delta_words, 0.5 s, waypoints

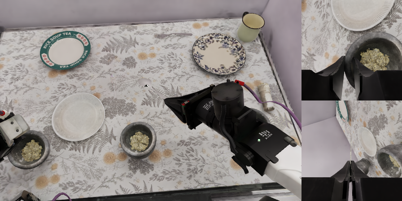R 53 533 285, -50 49 71, 23 87 -43, 2. L -366 622 224, 42 65 64, 59 34 -73, 16. Camera 746, 0 88 47, 100 0 0

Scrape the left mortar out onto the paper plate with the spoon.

R right 0 tipaway 0 close 2 L left 3 up 31 away 13 tipaway 7 cw 1 tipleft 2 close 16
